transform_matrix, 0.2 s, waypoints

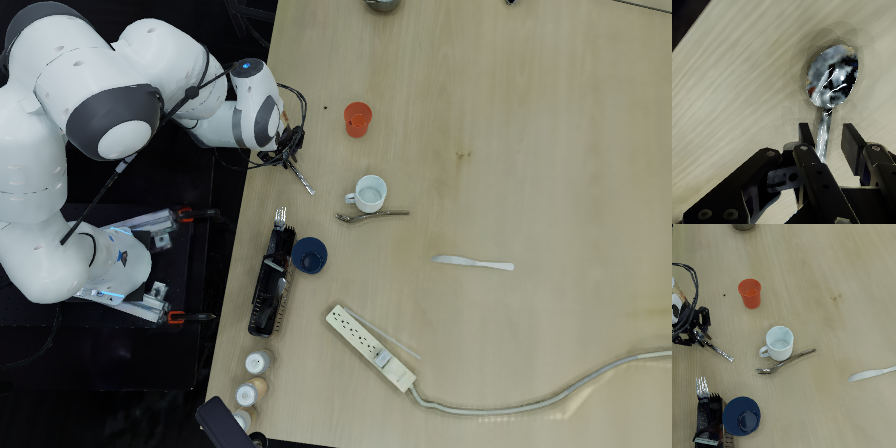R 381 296 30, 15 -21 -97, 79 61 -1, 27. Camera 513 -163 1166, 0 24 -97, 100 1 0
matrix: -0.595 0.789 0.152 0.381 0.762 0.614 -0.206 0.296 -0.256 -0.006 -0.967 0.030; gripper: 0.027

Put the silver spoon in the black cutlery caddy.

matrix: -0.595 0.789 0.152 0.381 0.762 0.614 -0.205 0.297 -0.256 -0.006 -0.967 0.015; gripper: 0.028
